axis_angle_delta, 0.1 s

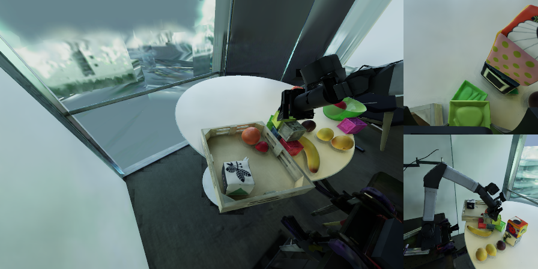R 450 -82 96, 56 -40 -72, -57 -82 1, 48. Camera 307 422 423, 58 -39 -72, -56 -83 0

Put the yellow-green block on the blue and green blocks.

position: 0.3 0.1 0.2; rotation: -0.14 -0.99 0.00 0.9; gripper: 4.2
